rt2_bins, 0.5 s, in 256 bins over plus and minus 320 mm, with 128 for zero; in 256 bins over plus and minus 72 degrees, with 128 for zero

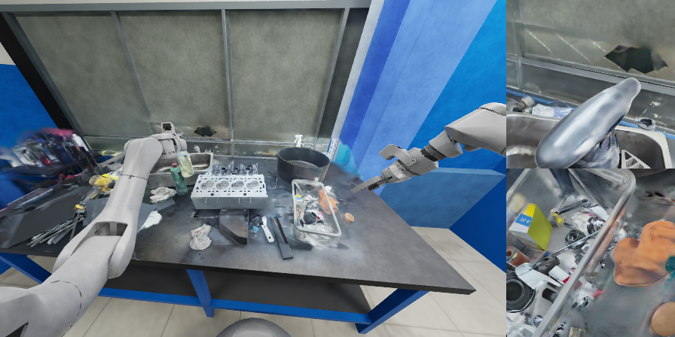R 559 -478 266, 34 31 -89, 37 -91 -18, 119. L 803 438 376, 89 33 -32, 36 -93 4, 35. Base. Camera 51 26 664, 86 -1 -50, 0 -100 2

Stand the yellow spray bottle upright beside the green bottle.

0 128 128 128 128 128 128 2 126 122 66 132 129 125 203 128 128 128
